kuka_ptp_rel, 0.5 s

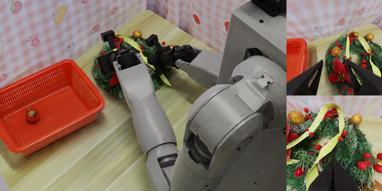R joints 1 -3 14 91 -4 -41 -2, 601 -84 49, 73 17 -67, 23 -97 0, 0. L joints 7 4 -19 -93 15 50 -14, 649 69 125, 73 -11 -68, -17 -99 -2, 65. Torso joints -240. Base. Camera -292 640 1338, 48 -37 -79, -61 -79 0

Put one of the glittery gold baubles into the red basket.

L: PTP_REL {A1 4.23, A2 0.63, A3 -1.58, A4 9.63, A5 2.86, A6 -4.30, A7 -0.76}
L: GRIP(66.1)
